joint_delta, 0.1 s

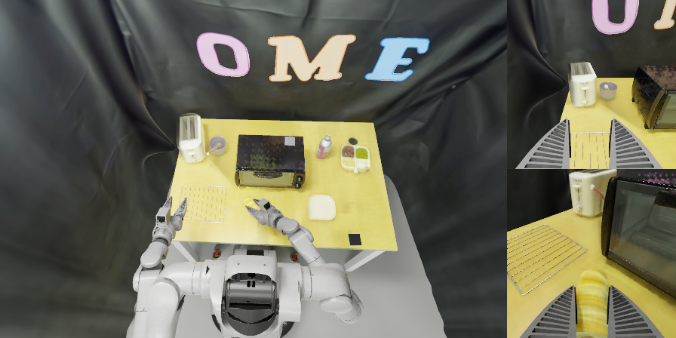R joints -86 -27 -25 -128 10 -48 11, 439 24 93, 58 54 -61, 68 -73 0, 45. L joints 134 7 -36 -160 -32 36 -7, 372 345 281, 90 -2 -44, -2 -100 0, 58. Camera -118 -12 1451, 49 2 -87, 3 -100 -1

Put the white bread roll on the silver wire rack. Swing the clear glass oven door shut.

R571560423550467476498493 L509495494502500490493502
